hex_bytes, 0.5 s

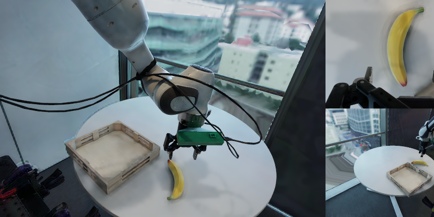R 116 472 501, -1 100 2, -99 -1 -11, 84. Camera 587, 4 47 88, 100 -9 0

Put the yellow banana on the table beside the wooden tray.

809800800800800800003
